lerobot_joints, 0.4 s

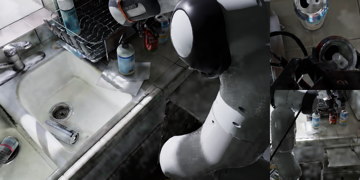R joints -31 6 37 -116 -28 125 -95, 603 -17 111, 14 -30 -94, -91 -42 0, 63. Camera -151 209 711, 62 -12 -78, -22 -97 -3
{"j1.pos": -31.0, "j2.pos": 5.9, "j3.pos": 36.6, "j4.pos": -115.9, "j5.pos": -27.6, "j6.pos": 125.2, "j7.pos": -95.1, "grip.pos": 72}

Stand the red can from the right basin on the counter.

{"j1.pos": -30.9, "j2.pos": 7.0, "j3.pos": 36.4, "j4.pos": -116.7, "j5.pos": -28.9, "j6.pos": 126.4, "j7.pos": -93.7, "grip.pos": 71}
